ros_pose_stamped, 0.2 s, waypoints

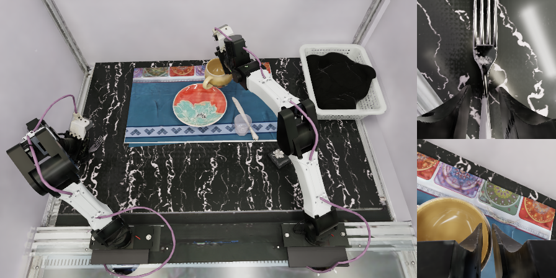R 607 -54 173, 86 22 -46, 35 -91 22, 8. L 300 489 20, 45 -25 -85, -46 -89 1, 30. Camera -196 4 982, 50 2 -87, -1 -100 -3
right_pose: {position: {x: 0.6070, y: -0.0537, z: 0.1734}, orientation: {x: -0.828, y: -0.211, z: -0.519, w: 0.000}}
right_gripper: {position: 0.0085}
left_pose: {position: {x: 0.3002, y: 0.4889, z: 0.0196}, orientation: {x: 0.936, y: -0.229, z: 0.260, w: 0.070}}
left_gripper: {position: 0.0305}

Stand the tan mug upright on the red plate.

right_pose: {position: {x: 0.5921, y: -0.0258, z: 0.2372}, orientation: {x: -0.780, y: -0.229, z: -0.581, w: 0.039}}
right_gripper: {position: 0.0000}
left_pose: {position: {x: 0.3003, y: 0.4889, z: 0.0197}, orientation: {x: 0.935, y: -0.229, z: 0.261, w: 0.071}}
left_gripper: {position: 0.0297}
